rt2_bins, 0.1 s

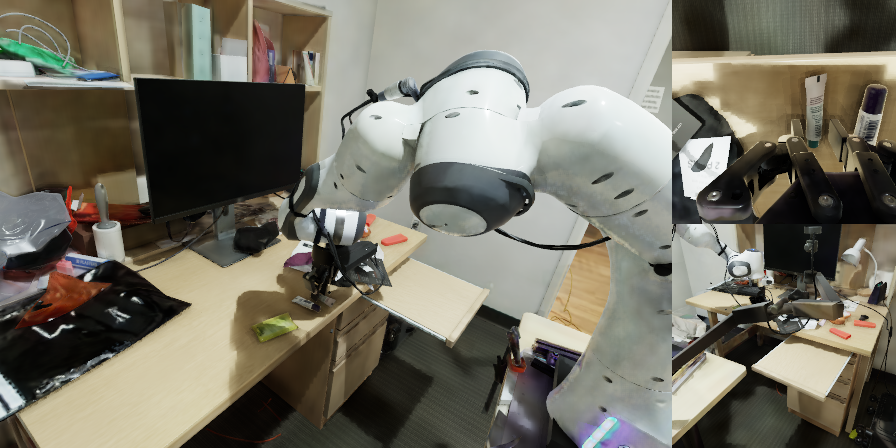R 606 -83 17, 9 -1 -100, 7 100 -1, 30. Camera 178 585 590, 47 -78 -42, -83 -55 10

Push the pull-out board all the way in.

0 127 128 131 128 128 128 166
